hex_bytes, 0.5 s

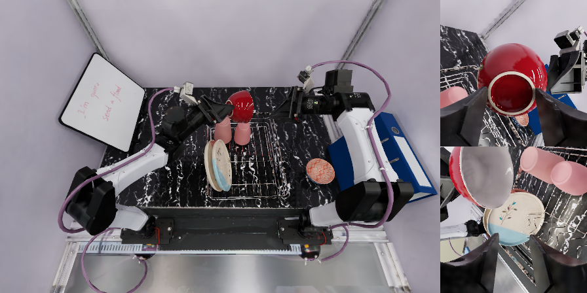R 184 544 440, -79 46 40, 59 74 32, 40. L 11 535 474, 70 -10 71, 42 -74 -52, 60. Camera 854, -1 86 51, 100 1 0

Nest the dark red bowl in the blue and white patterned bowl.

A055CC9169CE829A268669C67857EE6A68A56E9C84
